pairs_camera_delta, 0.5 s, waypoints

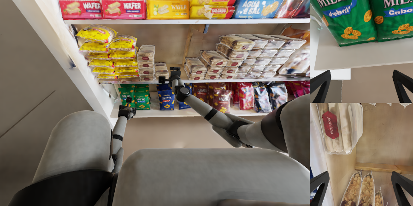R 123 -212 676, -11 -61 79, -1 -79 -61, 89. L -231 56 813, -15 -6 99, 97 18 16, 89. Base. Camera 415, 0 -70 -72

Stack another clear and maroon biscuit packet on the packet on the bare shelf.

R: position x=+179 y=-19 z=-19 rotation rx=-26.3 ry=+1.3 rz=-3.2 grip=+1 | L: position x=+0 y=+0 z=+0 rotation rx=-0.1 ry=-0.1 rz=+0.0 | base forward=+0 left=+0 turn_left=+0.0
